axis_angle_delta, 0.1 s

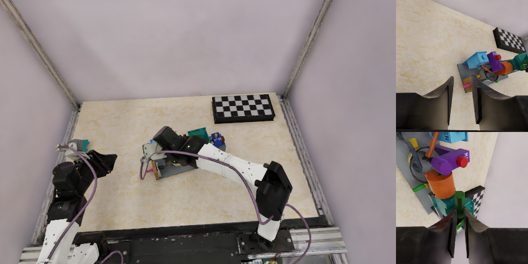R 342 -6 218, 65 21 -73, 73 9 67, 13. L 291 258 233, 94 -23 -27, -8 -87 48, 32. Camera -131 -43 983, 56 -3 -83, -6 -100 0

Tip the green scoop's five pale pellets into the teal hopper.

right position: 1.4 1.4 0.6; rotation: 0.66 -0.59 0.46 2.9; gripper: 0.0
left position: -0.1 -0.1 0.0; rotation: 0.21 -0.97 -0.10 0.5; gripper: 3.3
